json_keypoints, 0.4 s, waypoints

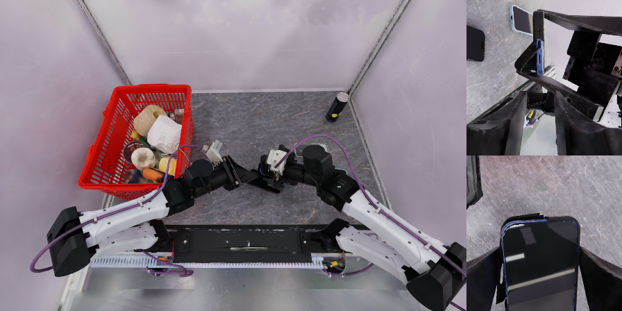R 218 -86 186, 44 79 -43, 89 -31 35, 79. L 176 -20 214, 52 -81 -28, -13 -40 91, 26. Camera -109 17 851, 49 3 -87, 1 -100 -3
{"right": {"points": [164.5, -180.3, 237.9, 174.2, -70.6, 169.4, 261.4, -101.3, 203.5]}, "left": {"points": [113.5, 76.8, 247.7, 173.4, -29.1, 235.4, 179.3, -10.8, 193.3]}}

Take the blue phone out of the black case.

{"right": {"points": [164.6, -179.9, 239.0, 180.2, -72.2, 172.9, 255.6, -98.6, 202.6]}, "left": {"points": [120.7, 64.6, 247.5, 180.2, -40.8, 231.1, 184.7, -22.1, 190.1]}}
